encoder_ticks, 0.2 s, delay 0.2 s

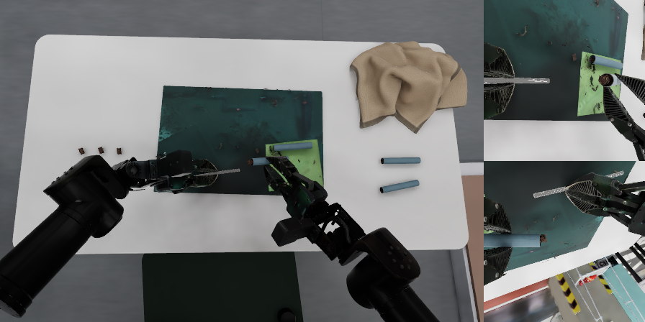R joints 10 -35 27 -93 32 -2 5, 429 -154 84, 76 45 -48, 63 -29 72, 17. L joints -40 21 -73 -52 17 -2 -40, 425 -14 15, 4 -70 -71, -100 -6 0, 6. Camera 308 -34 850, 17 -7 -98, -10 -99 5
2156,1651,2351,985,2415,2030,2105,17,1590,2288,1215,1462,2238,2029,1593,6

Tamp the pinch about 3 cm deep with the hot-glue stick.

2156,1651,2351,985,2415,2030,2105,11,1591,2305,1218,1422,2242,2053,1600,0
